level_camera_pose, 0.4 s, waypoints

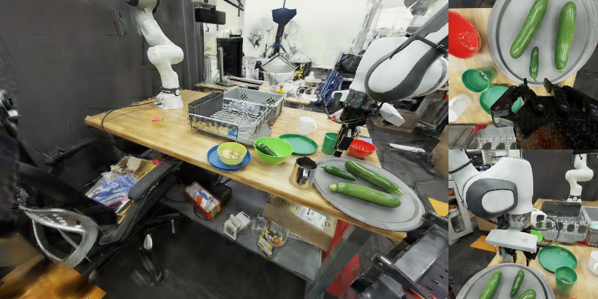R 420 334 523, -1 100 0, -50 0 -87, 47. Camera 436, 1 54 84, 100 -2 0
R605584381499600500450500413047

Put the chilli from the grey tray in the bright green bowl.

R607582378500600500450500413047
